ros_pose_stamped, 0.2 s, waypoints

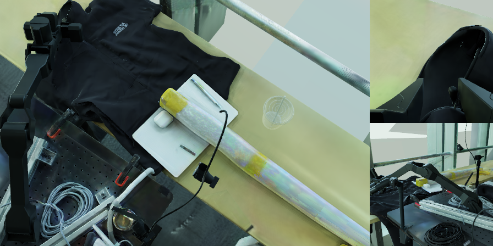R 583 382 64, 72 49 -48, 56 -83 -1, 30. Camera 224 -410 1405, 23 17 -96, 59 -81 0
pose: {position: {x: 0.5826, y: 0.3816, z: 0.0636}, orientation: {x: -0.825, y: -0.250, z: -0.484, w: 0.151}}
gripper: {position: 0.0298}

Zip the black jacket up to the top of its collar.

pose: {position: {x: 0.5852, y: 0.3781, z: 0.0645}, orientation: {x: -0.829, y: -0.244, z: -0.484, w: 0.142}}
gripper: {position: 0.0309}
